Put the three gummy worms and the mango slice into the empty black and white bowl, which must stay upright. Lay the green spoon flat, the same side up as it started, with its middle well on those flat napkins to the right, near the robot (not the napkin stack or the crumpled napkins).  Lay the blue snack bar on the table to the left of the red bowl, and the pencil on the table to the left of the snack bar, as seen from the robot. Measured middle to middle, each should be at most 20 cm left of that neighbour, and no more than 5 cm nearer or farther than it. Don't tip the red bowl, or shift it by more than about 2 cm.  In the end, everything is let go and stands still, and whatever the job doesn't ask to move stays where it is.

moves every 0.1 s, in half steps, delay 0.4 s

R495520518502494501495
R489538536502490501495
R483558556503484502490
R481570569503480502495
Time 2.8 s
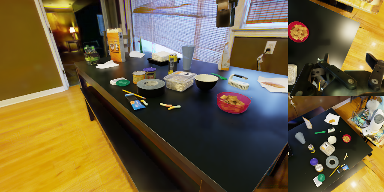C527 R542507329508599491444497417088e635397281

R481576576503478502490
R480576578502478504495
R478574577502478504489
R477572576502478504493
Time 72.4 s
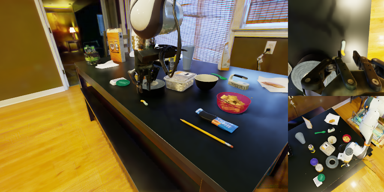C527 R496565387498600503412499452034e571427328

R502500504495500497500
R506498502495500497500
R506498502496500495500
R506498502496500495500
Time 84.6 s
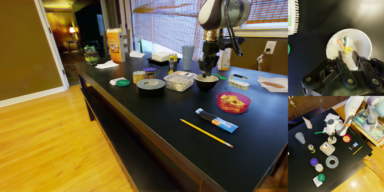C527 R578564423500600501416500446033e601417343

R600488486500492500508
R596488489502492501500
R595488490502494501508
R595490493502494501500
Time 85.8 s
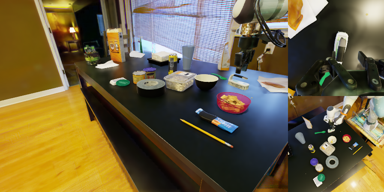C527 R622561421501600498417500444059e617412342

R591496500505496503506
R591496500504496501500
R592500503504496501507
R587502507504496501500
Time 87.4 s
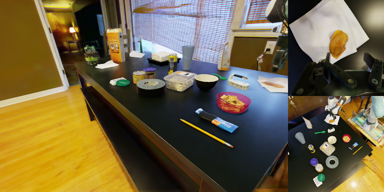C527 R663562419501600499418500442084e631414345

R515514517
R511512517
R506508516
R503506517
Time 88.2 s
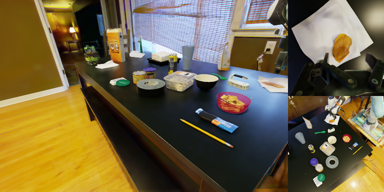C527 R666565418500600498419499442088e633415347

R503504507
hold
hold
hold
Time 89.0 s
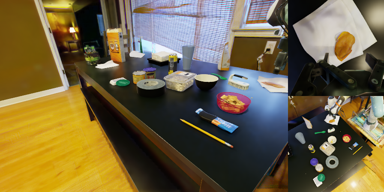C527 R667566421500600500419500441088e634416348

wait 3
R498526496
R496552495498502499500
R496578495
R496594495
R500580500
R504560505
R504538508
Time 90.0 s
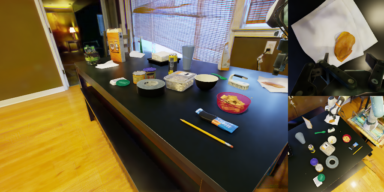C527 R666568420500600500419500441088e634418349

R503522509
R502514508
R500510507
R501508506
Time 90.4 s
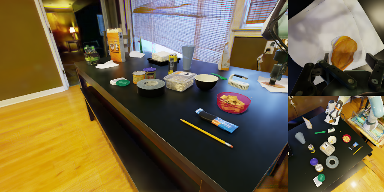C527 R666580419500600499419500442088e635424355

R501506506
R501506503
R501506503
R501506503
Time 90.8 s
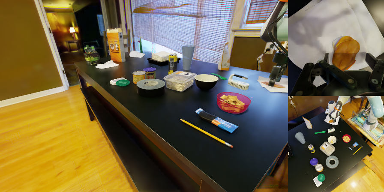C527 R666581419500600499419500442088e636426357

R501504503
R501504503500502500487
R501502503500502500487
R500502500500502500482
R500500500500500500493
R498500499500500500487
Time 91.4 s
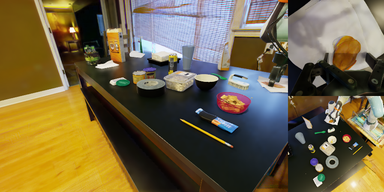C527 R666582420500600499419500442087e636426357

R498502496500500500493
R498502496500500500460
R499504494500500500460
R499484494500500500460
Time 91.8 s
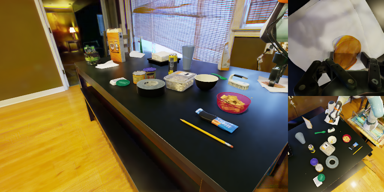C527 R666582420500600500419500442068e636427357

R499464494500500500460
R499438494
R499414494
R499422487
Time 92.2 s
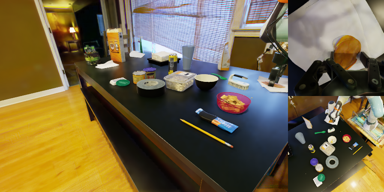C527 R666582421500600500419500442065e636426357

R497438479
R493460474493500500490
R494476472493500500490
R495482475492498497490
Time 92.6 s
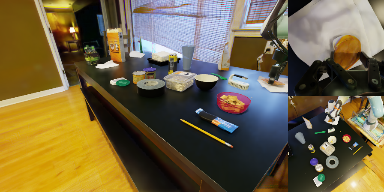C527 R667577423500600502419501442065e636424355

R496482476494498498490
R495482482
R496484488
R497490493
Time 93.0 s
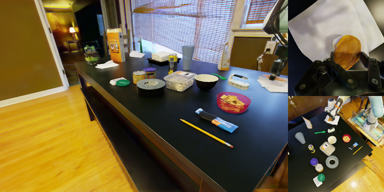C527 R667573423499600502418501442065e635421352

R499496497
hold
R502504501
R501504503
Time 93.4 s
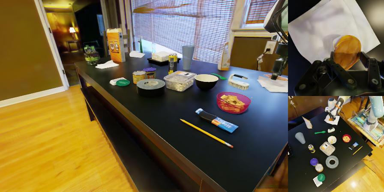C527 R666571420500600500419500441065e634420351

R502504504
R502504504
R502504504
R502504504
R502504504
R502504504
R495484504495504497490
R489464502490508493490
R466450504487510491490
R445438504485512490490
R424442503487512491490
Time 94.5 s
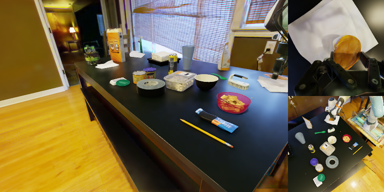C527 R666571419500600500419500442065e634419350

R413448501487512491490
R411460497488510492490
R412470495487510494490
R414478496489508495490
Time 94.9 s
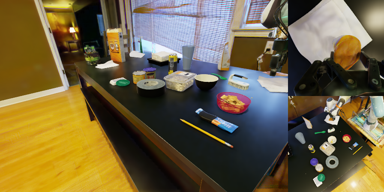C527 R662565420505600493416500446065e629417349

R416482497491508496490
R415484499492508495490
R415486499492506495490
R412488500491506496490
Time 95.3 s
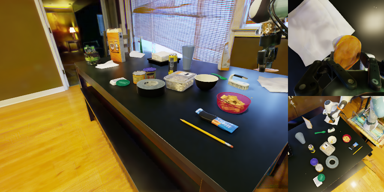C527 R647561419508599486413500450065e622414346

R411490501489508495490
R408492502489508495490
R409496505489508495490
R407502506489508495490
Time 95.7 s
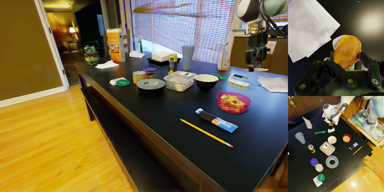C527 R634559419510598481412500453065e616414345

R407504506487508494490
R407506506487508494490
R405506507486508496490
R402508507486508496490
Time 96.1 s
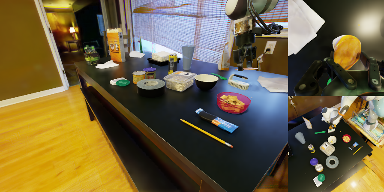C527 R621558418512596476410500457065e612415345

R401508509487508498490
R397510507488508500490
R396510506488510500490
R394514505488510500490
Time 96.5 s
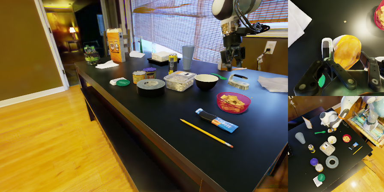C527 R608557417515594470408502460065e607417346

R396516506487510501490
R422516506489508502490
R431522507489508502490
R439526505487508501490
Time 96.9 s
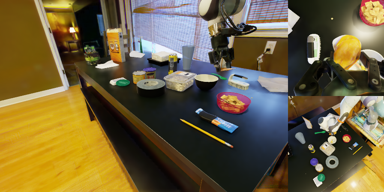C527 R595557417517592465407503463065e602421348

R445524504489508502490
R455530504491506503490
R465532503494506506490
R472532503495504504490
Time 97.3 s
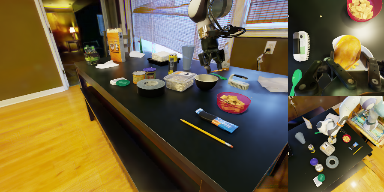C527 R585559417517591461406503465065e598425351

R476524501497504505490
R475522502497504505490
R475522502498504506490
R475524502497504508490
